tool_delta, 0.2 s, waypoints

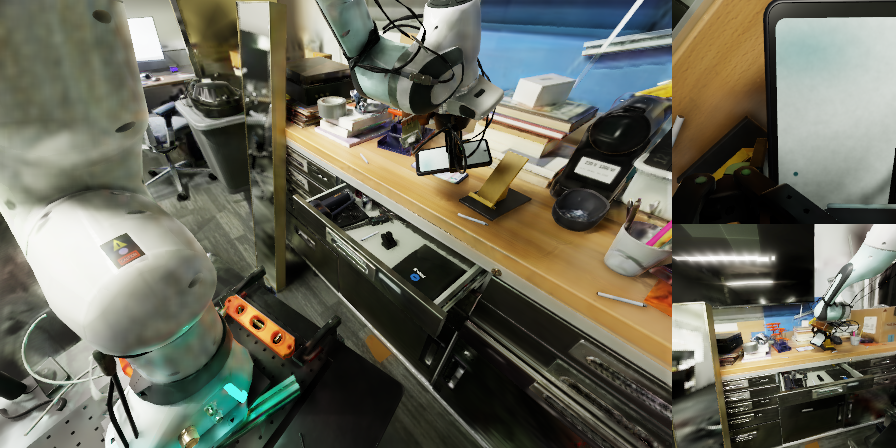R 279 323 622, 31 91 28, 12 -33 93, 80. Camera 429, -2 65 76, 100 3 0

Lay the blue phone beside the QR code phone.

R554536553537515567479
